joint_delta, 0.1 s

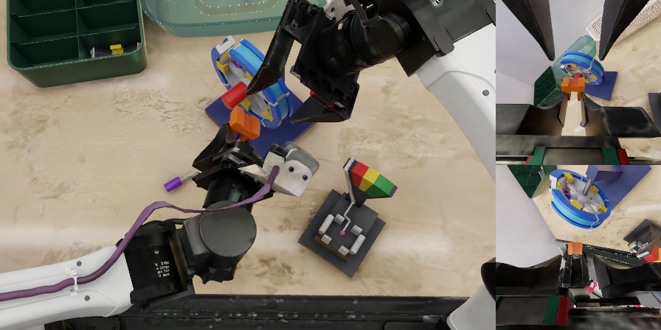R joints 30 102 113 -73 -22 54, 291 -30 274, 17 53 -83, -26 -79 -56, 70. L joints -70 79 45 21 -56 24, 261 24 222, 96 -23 -14, -27 -78 -56, 26. Camera -2 -2 848, 33 1 -94, 1 -100 -1

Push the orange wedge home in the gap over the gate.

R478574591389404430501 L500500500500500500486
